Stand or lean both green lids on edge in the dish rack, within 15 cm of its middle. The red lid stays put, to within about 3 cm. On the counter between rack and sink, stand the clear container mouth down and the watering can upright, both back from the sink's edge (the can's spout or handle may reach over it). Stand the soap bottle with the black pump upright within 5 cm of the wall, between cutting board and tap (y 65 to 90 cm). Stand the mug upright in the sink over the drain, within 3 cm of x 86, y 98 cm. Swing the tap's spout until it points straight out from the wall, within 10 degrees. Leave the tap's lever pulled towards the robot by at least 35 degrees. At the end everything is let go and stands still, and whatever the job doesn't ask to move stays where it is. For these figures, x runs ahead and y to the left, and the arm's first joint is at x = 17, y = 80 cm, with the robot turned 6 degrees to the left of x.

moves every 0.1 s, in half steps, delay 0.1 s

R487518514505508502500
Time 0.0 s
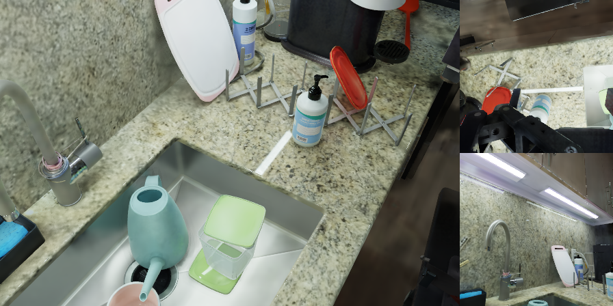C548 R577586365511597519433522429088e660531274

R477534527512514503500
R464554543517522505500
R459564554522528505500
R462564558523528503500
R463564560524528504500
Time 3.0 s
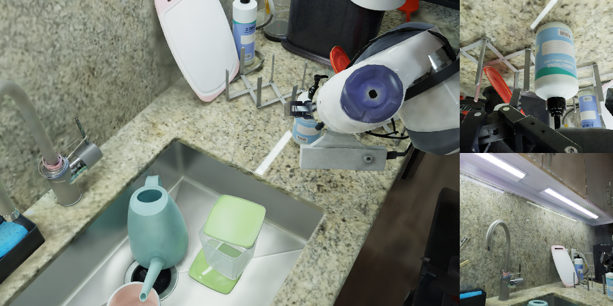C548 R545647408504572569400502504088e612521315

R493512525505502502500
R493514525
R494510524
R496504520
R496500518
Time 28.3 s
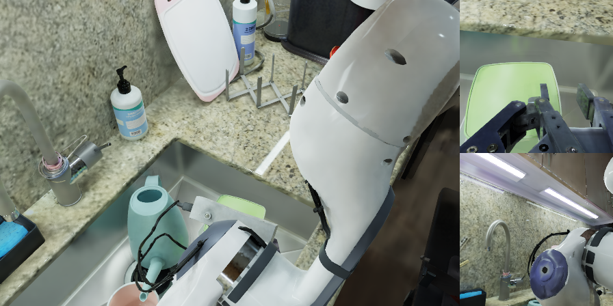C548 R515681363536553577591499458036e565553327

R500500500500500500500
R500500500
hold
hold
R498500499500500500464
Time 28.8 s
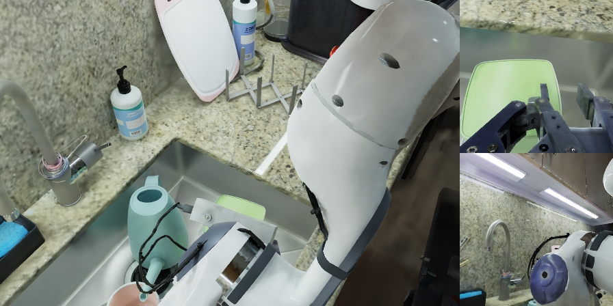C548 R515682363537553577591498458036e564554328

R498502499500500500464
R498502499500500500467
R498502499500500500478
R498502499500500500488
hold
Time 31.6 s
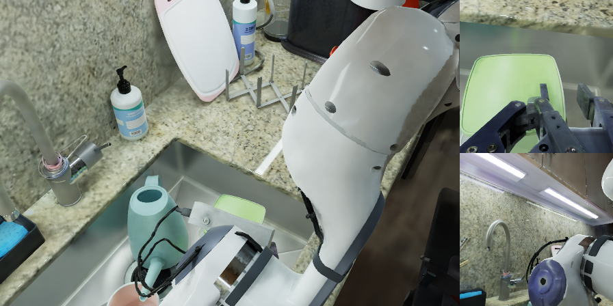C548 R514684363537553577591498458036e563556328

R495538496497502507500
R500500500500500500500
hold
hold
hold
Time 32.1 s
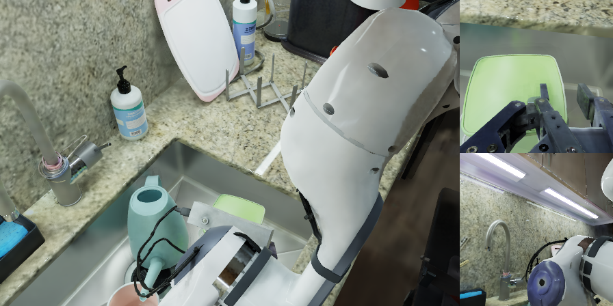C548 R514685363537552577591498458036e563556327

R501504498500500500464
R501508498500500500464
R501508498500500500467
R503508499498500499478
R503508499498500499488
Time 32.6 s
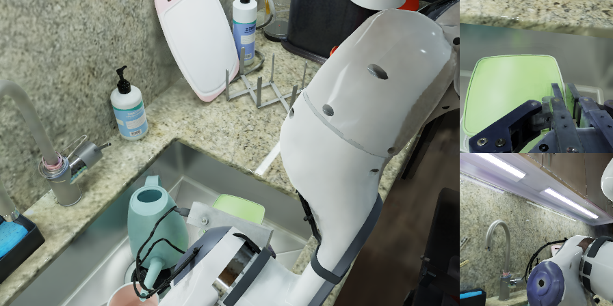C548 R514684363536552577591498458009e562556327

R503510499497500501495
R503508499497500501495
R503508499497500501495
R503508499
R503508499
R503508499
R501508498
R501508498
R503480499
R503452499
R511412516492500503495
R519372532487502505495
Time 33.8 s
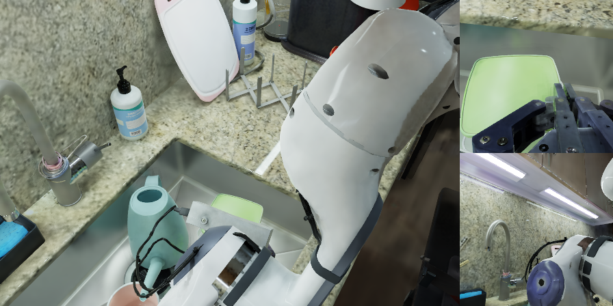C548 R513684364536552577591498459006e564554327

R536356562476504511495
R553354584468504514495
R554390565474502510495
R558412558476502509495
R555430544476500509495
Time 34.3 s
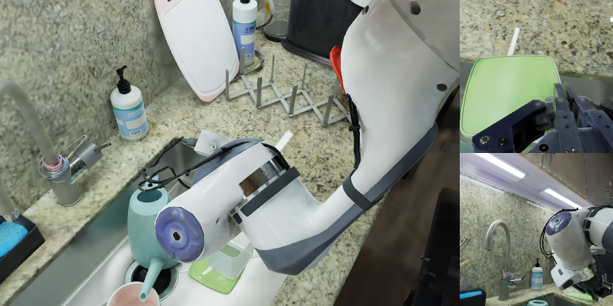C548 R516665378533566568591498458006e580539329

R551436544474500510495
R542444534480502506495
R541442540480502506495
R542442544477502507495
R542440553474502510495
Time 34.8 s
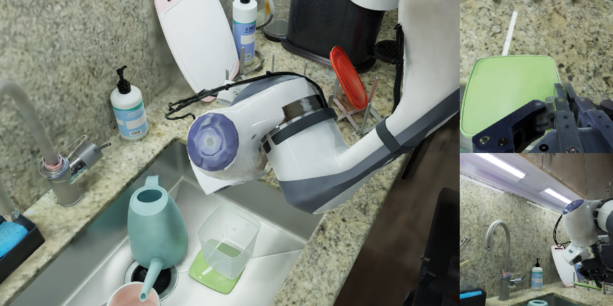C548 R521658388529577557591497458006e592531328

R538446543479502508495
R539446545479502508495
R539446545476500509495
R540444554474500510495
R534450543479500508495
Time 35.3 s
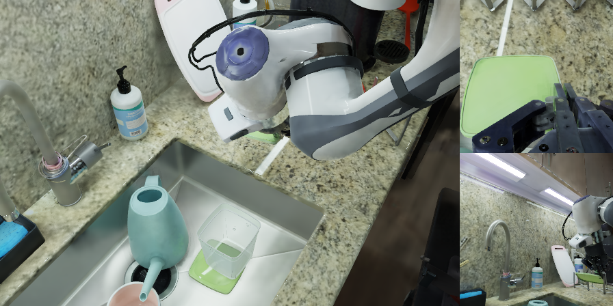C548 R527651399524586544591496458006e599528328

R531450549479502508495
R529450550476502509495
R526446560473502512495
R521454546478500510495
R521456551478500510495
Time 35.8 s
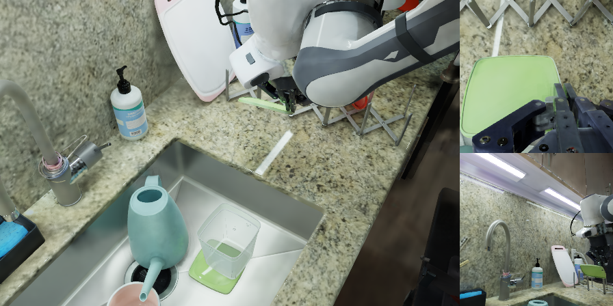C548 R533644411519593530591495458006e604527329

R521458551474500510495
R525456559469500511495
R518466545475500507495
R515472550471500507495
R514478554466500509495
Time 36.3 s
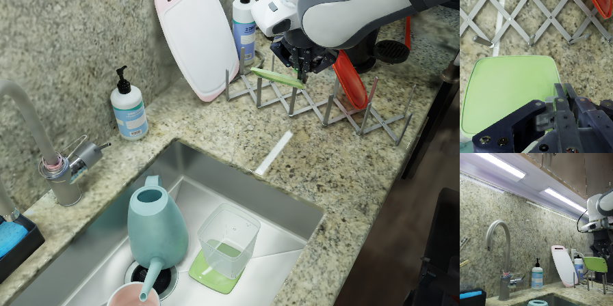C548 R539637424513597518591496458006e607528333

R513478556463500510495
R513486569457500514495
R511494575450500515495
R498498554459500513495
R490514552457500514495
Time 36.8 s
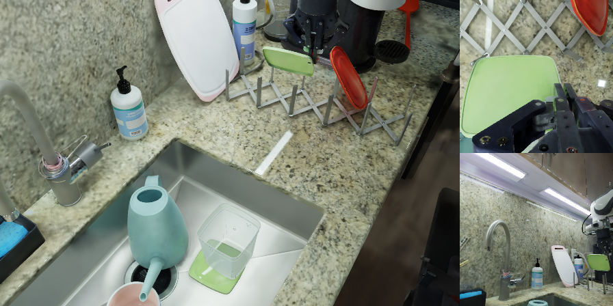C548 R545635436508600498591492458006e608535345

R487526549452498516495
R483544543451498518495
R482560540453498517495
R479552528463498514495
R475550513475498513495
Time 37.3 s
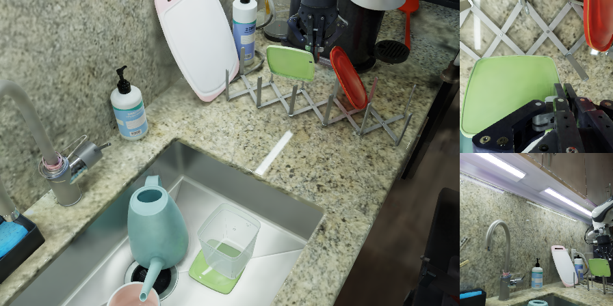C548 R548644445503596474591487460006e607551362

R471538501484498511495
R474516491488498508495
R475508487491498507495
R476504485493498506495
R476504485493498506495
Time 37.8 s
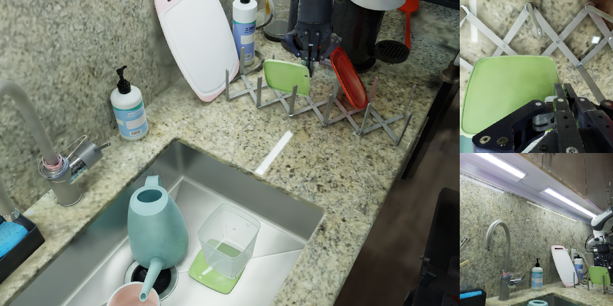C548 R547655447500594467591486461006e605562369

R478504486495498507495
R479500489496498505495
R481498489498498505495
R481498489498498505495
R481500488498498505495
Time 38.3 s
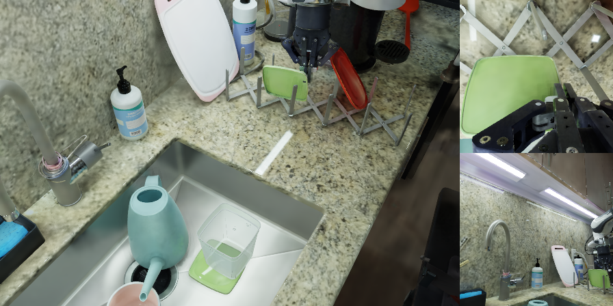C548 R546658447500594466591486461006e605563370

R484504486496498505495
R485500485496498505495
R484496486
R486490487
R486488487
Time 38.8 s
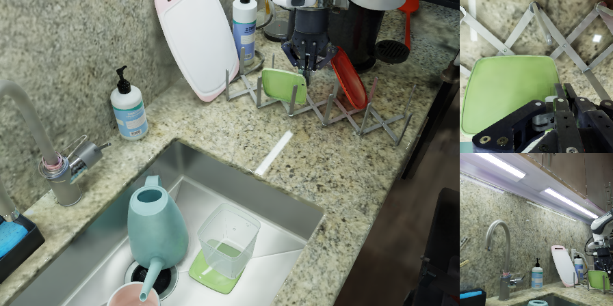C548 R546660447500594466591486461006e605564370

R486488487
R486488487
R486490487
R491490490
R496490494
R500492496
R503492497
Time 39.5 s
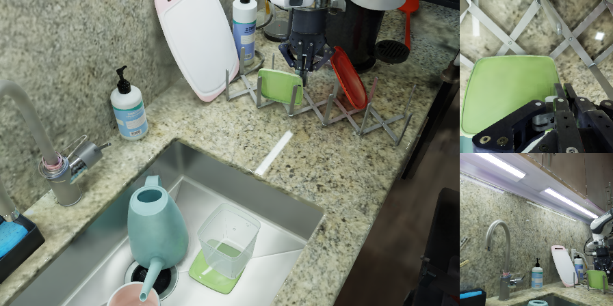C548 R544660446498594465592488462006e604564370

R503492497
R503494497
R504496495
R504498495
R504500495
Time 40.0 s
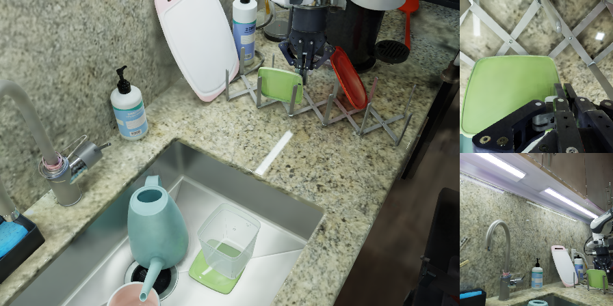C548 R544659446498594465592488462006e604564370

R503500497
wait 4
R501510498
R500522496
R498520495
R497516501
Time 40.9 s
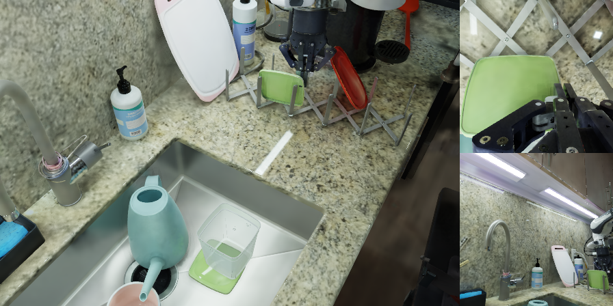C548 R544660444499593464592487463006e604563370

R494510504504500502517
R496508505504500502517
R496508505504500502516
R495508507504500502506
R500478515
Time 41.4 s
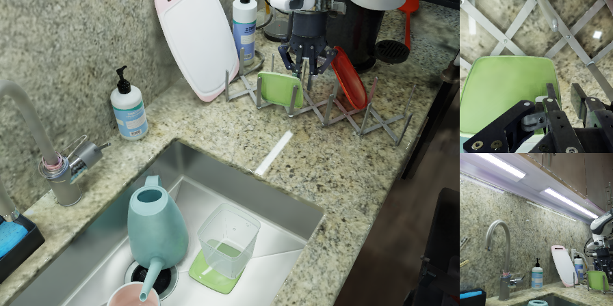C548 R544661444499593464592487463023e604563369

R506450522
R508426527
R510412528
R488426497497502503500
R467446466496506505500
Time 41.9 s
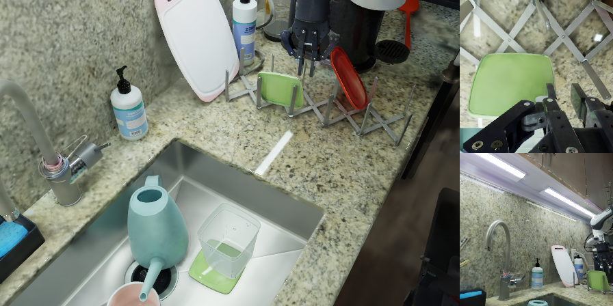C548 R545652447498594466592488462023e605561368

R467472461494504504500
R459490443495506502525
R453500434495508502525
R444506423496512505523
R457504438497510503513
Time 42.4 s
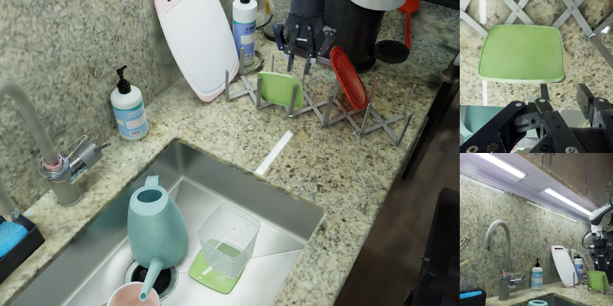C548 R538647440494593464592491461040e605557366

R458508436497510501500
R457512433497510503500
R448518425497512503500
R460514441497510503500
R459518439497510501500
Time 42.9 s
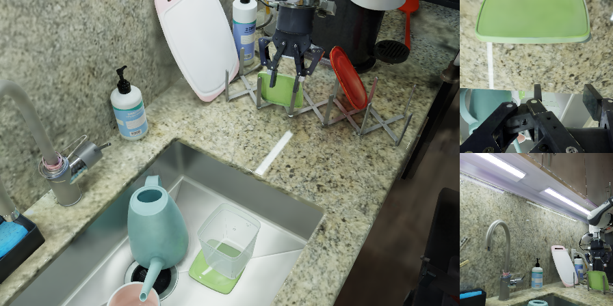C548 R529650428489592462591493458048e605551362

R457522438498510504500
R448528429498512504500
R459522445497510501500
R458522442497510501500
R452522440497510503500
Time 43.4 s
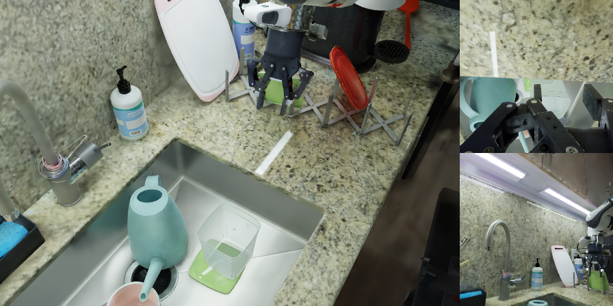C548 R522656417485591460589495455048e604548359

R445526432496510505500
R453520447498508504500
R452520444498508504500
R449520441497510503500
R443524431497510503500
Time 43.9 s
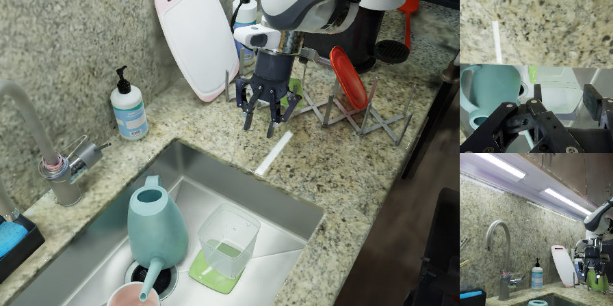C548 R515662406481589459587497452048e603547358

R452516446497508503500
R448518444497508503500
R445520441497510503500
R439526434496510505500
R449518447497508503500
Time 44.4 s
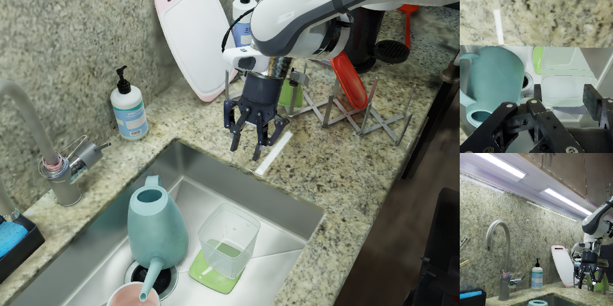C548 R508667395477588458585498448048e601547357

R445522446496508505500
R440526443496508505500
R435532439495508507500
R442528448496508505500
R445530456494508504500
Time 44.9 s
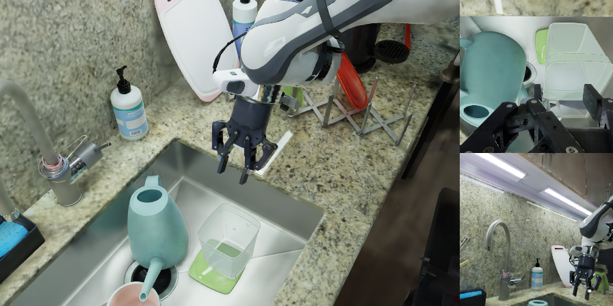C548 R501672384473586458584499445048e598547356

R450528465494506504500
R452526470494506504500
R453524473496506505500
R456520476497506503500
R459514480497504503500
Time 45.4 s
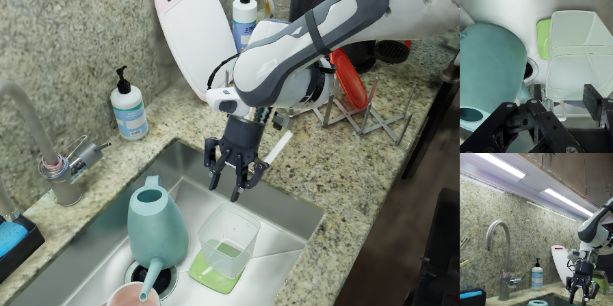C548 R497678378471585457583500444048e596550357

R462512483
R464512487
R464514488
R464516488
R465514489
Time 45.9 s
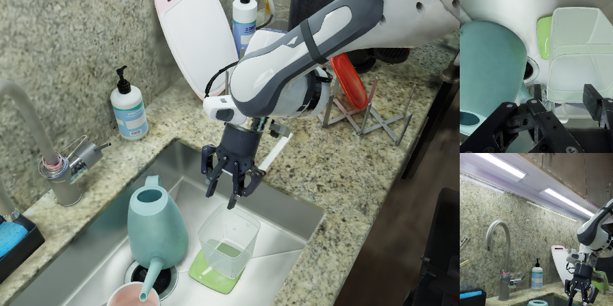C548 R495681376471585457582500443048e595551358

R466510492
R467504495
R469502497
R470500498
R470500498
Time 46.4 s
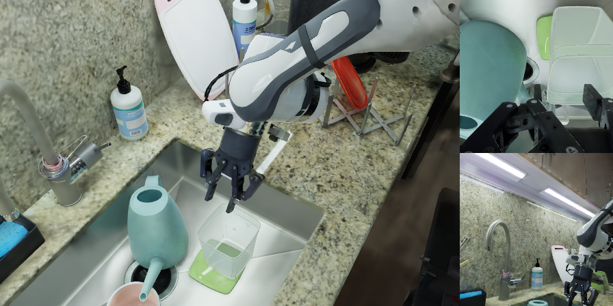C548 R495682375470585457582500443048e594552358

R470500498
R476500500
R486502503
R497502503
hold
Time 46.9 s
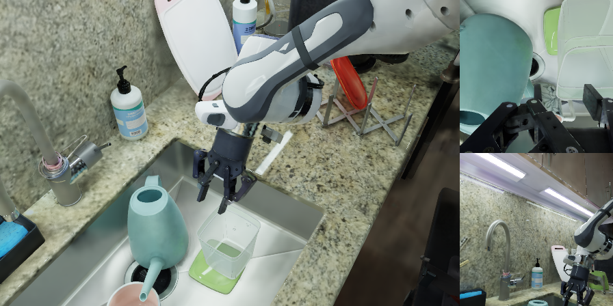C548 R491682375469584456581500442048e593554359

R505500502
R506498501
R506498501
R506498501
R506498501
R506498501
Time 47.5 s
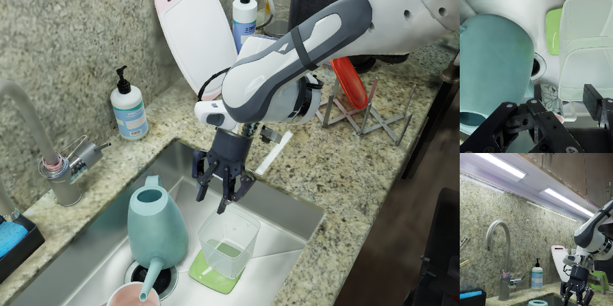C548 R490682375469584456582500442048e593555359

R504498500
R504498500
R505498498
R503498497
R503498497
R503498497
R503498497
R503498497
R501498498
R497514492
R492526488
R489536484
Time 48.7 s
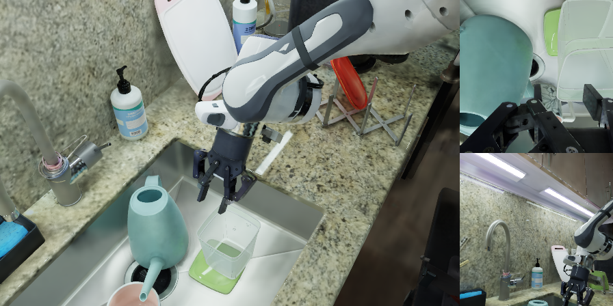C548 R491683375469584456582500442048e593555359

R484542486
R482544490
R481542494
R484538497
R484534502
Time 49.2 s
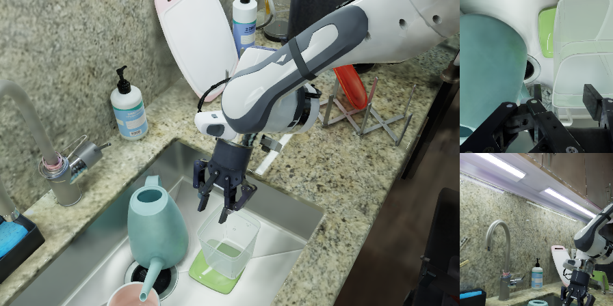C548 R491687372470584454582498443048e592557360

R484534502
R487534501
R486532503
R488526503
R489522506
